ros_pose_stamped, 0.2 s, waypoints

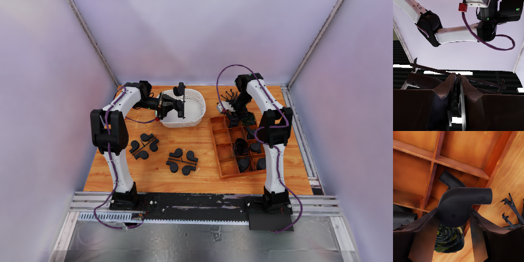R 433 -185 85, -16 32 -93, 88 48 2, 40. L 379 101 259, -8 -98 -18, 99 -10 9, 4. Camera -110 -2 853, 51 3 -86, 2 -100 -2
right_pose: {position: {x: 0.4332, y: -0.1850, z: 0.0852}, orientation: {x: -0.502, y: -0.845, z: -0.100, w: 0.153}}
right_gripper: {position: 0.0402}
left_pose: {position: {x: 0.3786, y: 0.1015, z: 0.2585}, orientation: {x: 0.587, y: 0.494, z: -0.451, w: 0.456}}
left_gripper: {position: 0.0037}

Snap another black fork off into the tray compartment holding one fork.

right_pose: {position: {x: 0.4267, y: -0.1921, z: 0.0741}, orientation: {x: -0.509, y: -0.839, z: -0.089, w: 0.169}}
right_gripper: {position: 0.0000}
left_pose: {position: {x: 0.3788, y: 0.1016, z: 0.2577}, orientation: {x: 0.587, y: 0.494, z: -0.451, w: 0.456}}
left_gripper: {position: 0.0000}
